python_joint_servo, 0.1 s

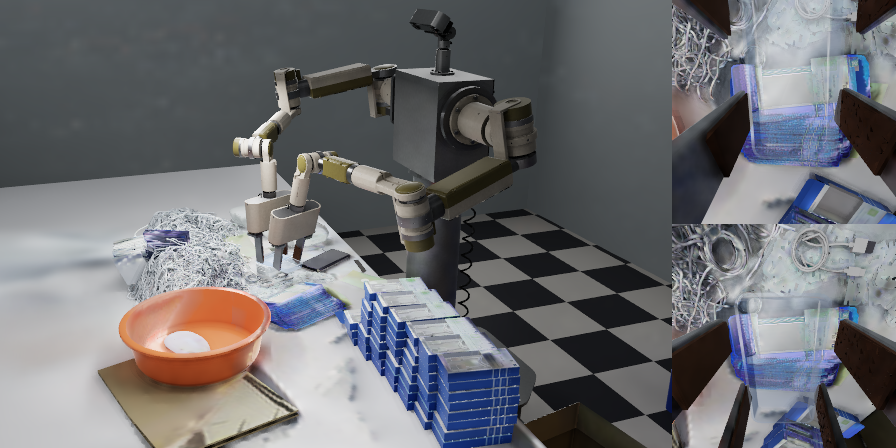R joints -8 96 -52 83 85 123, 500 -6 141, 0 1 -100, -91 -42 0, 78. L joints 13 73 -94 -74 72 -13, 473 51 137, 11 -23 -97, -91 -42 0, 62. Camera 948 1738 883, -32 -88 -34, -94 34 0
right.servo_j([-0.147, 1.667, -0.911, 1.454, 1.492, 2.140])
right.gripper.move(0.078)
left.servo_j([0.227, 1.272, -1.636, -1.296, 1.262, -0.220])
left.gripper.move(0.062)

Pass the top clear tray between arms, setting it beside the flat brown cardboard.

right.servo_j([-0.140, 1.639, -0.927, 1.460, 1.494, 2.129])
left.servo_j([0.231, 1.241, -1.668, -1.292, 1.262, -0.225])
left.gripper.move(0.060)
